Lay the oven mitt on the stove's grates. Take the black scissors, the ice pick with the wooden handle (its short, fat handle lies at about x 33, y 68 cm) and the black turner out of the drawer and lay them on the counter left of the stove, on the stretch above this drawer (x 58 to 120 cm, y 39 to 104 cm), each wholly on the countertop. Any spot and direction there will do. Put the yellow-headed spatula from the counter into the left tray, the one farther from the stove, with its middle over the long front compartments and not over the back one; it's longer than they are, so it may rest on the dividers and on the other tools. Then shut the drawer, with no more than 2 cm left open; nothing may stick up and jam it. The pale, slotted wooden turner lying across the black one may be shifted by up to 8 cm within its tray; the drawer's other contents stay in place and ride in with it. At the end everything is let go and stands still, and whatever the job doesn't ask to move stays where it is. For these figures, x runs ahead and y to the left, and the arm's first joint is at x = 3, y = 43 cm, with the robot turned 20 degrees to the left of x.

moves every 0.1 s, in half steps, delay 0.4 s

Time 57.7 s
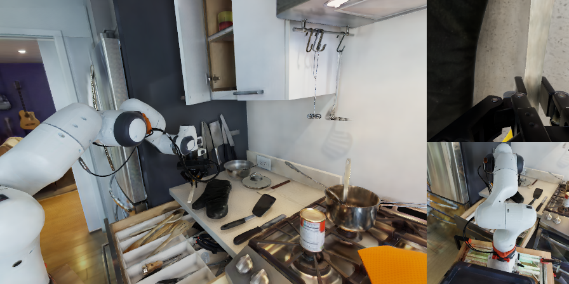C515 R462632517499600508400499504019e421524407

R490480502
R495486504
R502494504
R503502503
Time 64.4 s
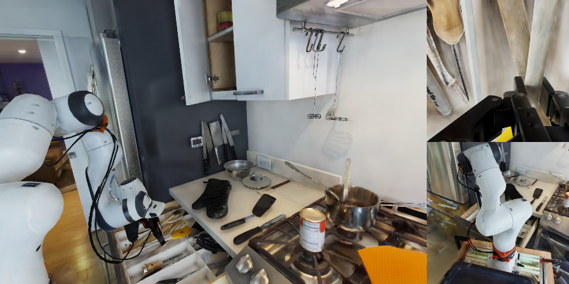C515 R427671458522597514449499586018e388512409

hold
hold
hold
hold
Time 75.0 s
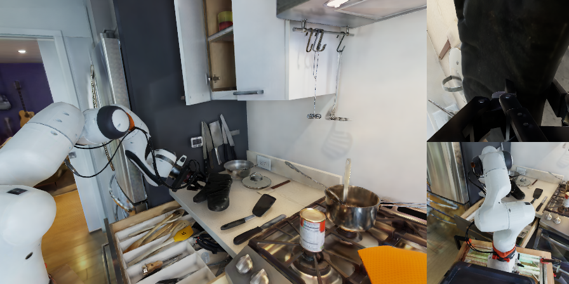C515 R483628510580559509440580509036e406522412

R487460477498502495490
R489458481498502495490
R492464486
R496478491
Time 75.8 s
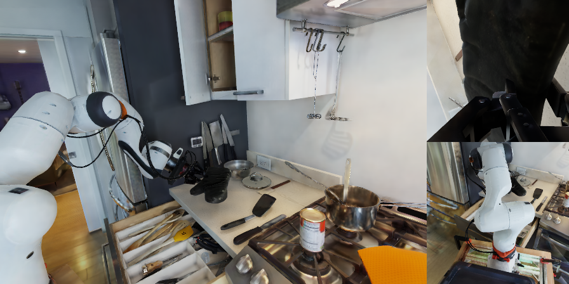C515 R481618506582557507442581508035e403512408

R501506508
R501506508
R501506508
R501506508
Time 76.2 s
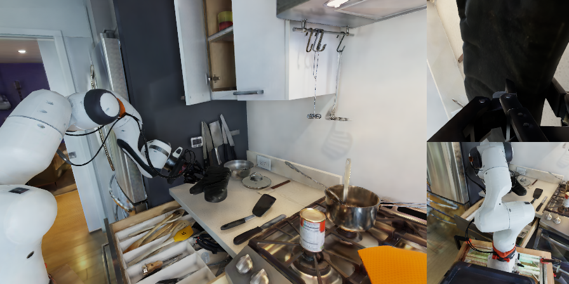C515 R481617504582557506442581508035e403510407

R501506508
R501506508
R501504508
R501502508
R511500480
R519498450
R527498420
R521498420
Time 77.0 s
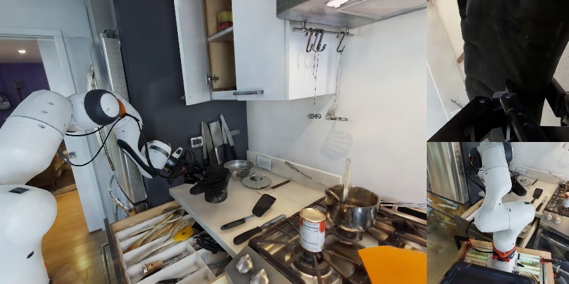C515 R481617504582557506443581507035e403510407

R519490406
R513484398
R514480386
R506482401501500506490
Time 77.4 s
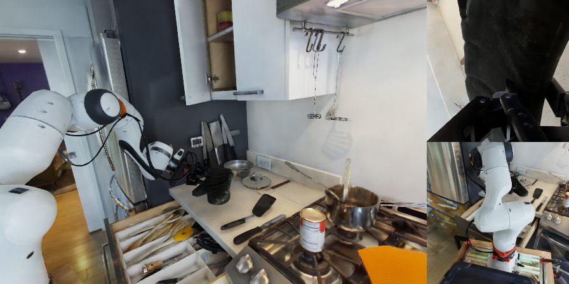C515 R485619501583556507444582508035e404510406

R506482396501500506490
R507482394501500506490
R510484386501500506490
R504486402501500508490
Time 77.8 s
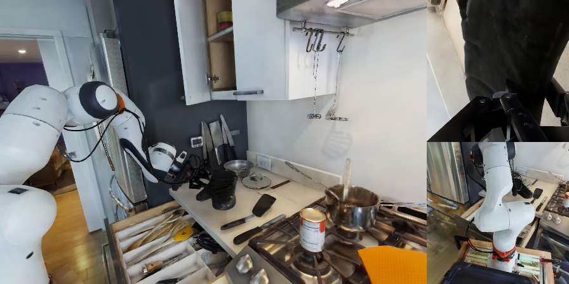C515 R490619491583555507444583508035e405505403

R507484398501500508490
R508484396501500506490
R510482386501500506490
R503484404501500506490
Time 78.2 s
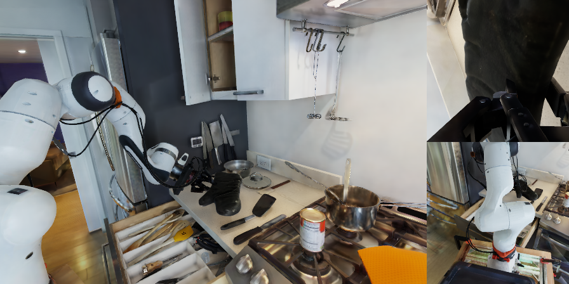C515 R493618479583555508444583507034e406499399

R503484400501502508490
R504484397501500506490
R507484389502500505490
R501486405502502505490
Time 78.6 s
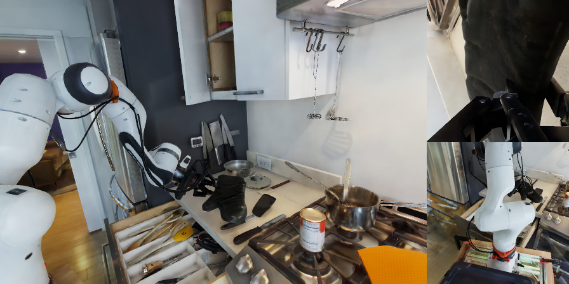C515 R497617468583556508444583507034e407495394

R502486403501502508490
R504484402501502508490
R506484392503500507490
R502484407502500505490
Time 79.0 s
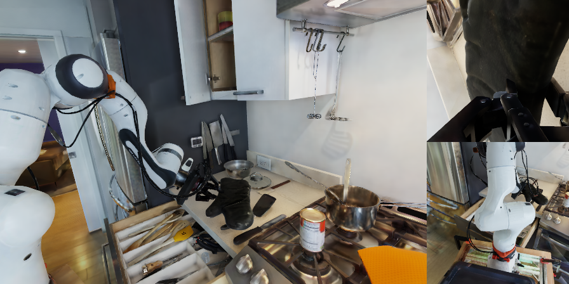C515 R501617456583556508444583506034e408491390

R505486404503502507490
R507486405503502507490
R513488398503500507490
R505488414502502505490
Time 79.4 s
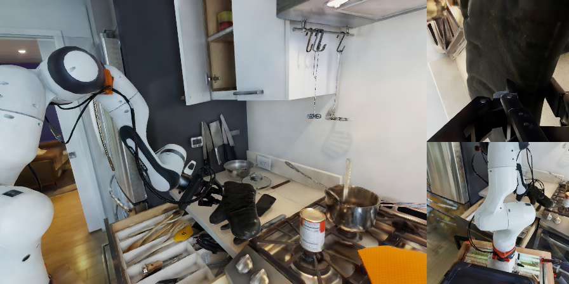C515 R505616445582556508443582506034e410488385

R514492415502502505490
R518496419503502507490
R525500419503500507490
R536506415503502507490
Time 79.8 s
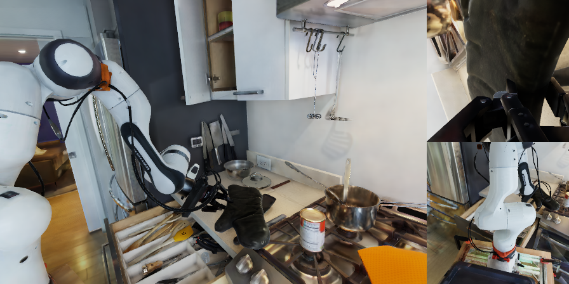C515 R509616434582557509443582506034e412486381

R545510416503502507490
R544514427503502507490
R545522440501502508490
R541526455501502508490
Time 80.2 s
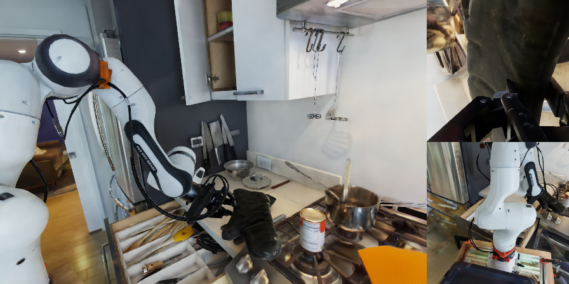C515 R515617424582557509442582506033e415485378

R538528467501502508490
R531528475503502507490
R519524485503502507490
R512524492503502507490
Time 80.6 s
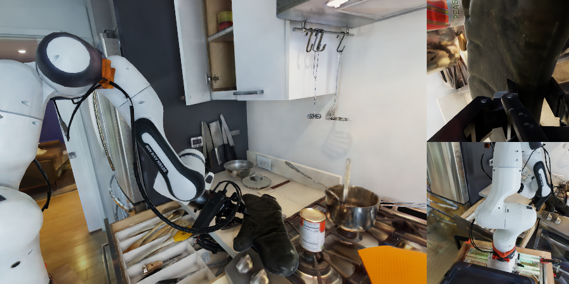C515 R523618413581558509441581506033e420485376

R507522497503500507490
R506522499503500507490
R505522498503500507490
R505522496501502508490
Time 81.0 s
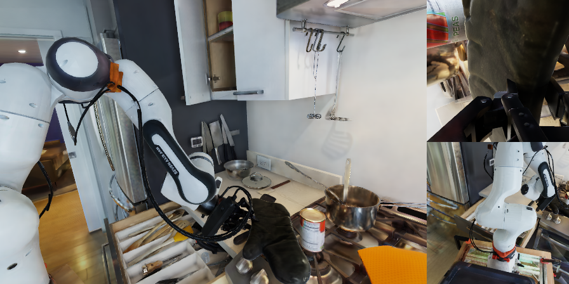C515 R528621409580559509441580506033e424488377

R505522496501502508490
R505518496503502507490
R500514496503502507490
R498512495501502508490
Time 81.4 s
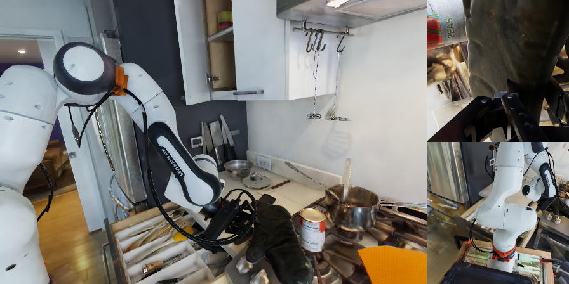C515 R530624409580560509440579506033e426490378

R493512494501502508490
R493512494501502508490
R493512494501502506490
R493512494501502506490
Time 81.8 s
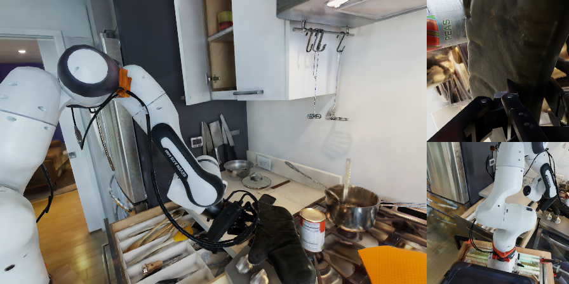C515 R532625409579560509439579507033e427491378

R493512494
R491510495
R491510495
R491510495
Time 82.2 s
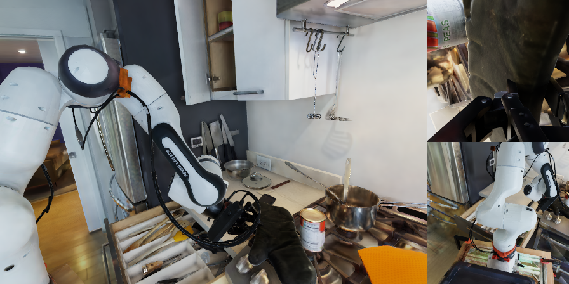C515 R532625409579561509438578507033e428492378

R491510495
R493510494
R493510494
R493506494499500503520
R496500495499500503520
R498498495499500503520
R510486498501500497512
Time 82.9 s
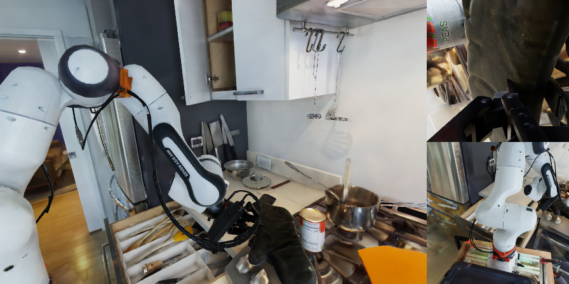C515 R532625409578562509438578508033e428492378

R488458508502500495500
R459442512501498493500
R432432515503506501500
R410420514503512507500
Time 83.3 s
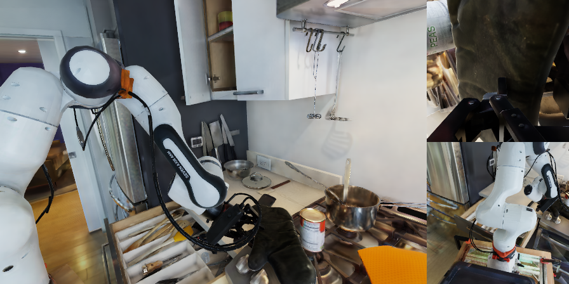C515 R530627408576565509435575508051e428492378

R402412511505518511500
R398418502506520513500
R396430492505522515500
R395444486503522516500
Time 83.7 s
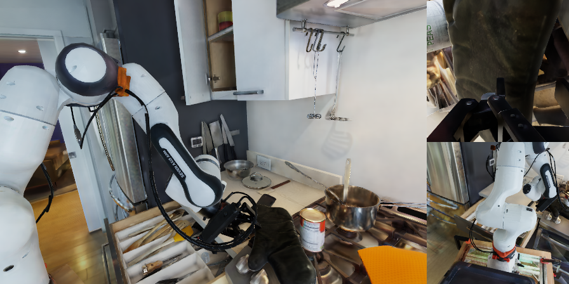C515 R525626409574567508433573510053e426490377

R392458481504524518500
R389468478503524521500
R398476474502524519500
R399484471499522518500
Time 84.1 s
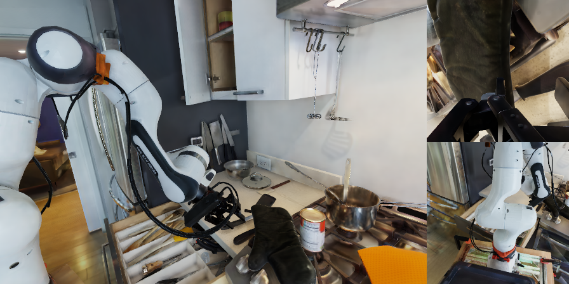C515 R512620413567574503427565521053e418483372

R396492468499522518500
R395498466499524518500
R390502466497524519500
R390504466497524519500
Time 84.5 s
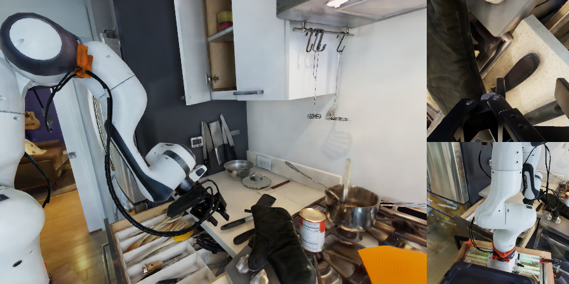C515 R498619414557582499423554533053e413478366

R389506464496524521500
R418498465493516514500
R417502463494516516500
R413506463495518518500
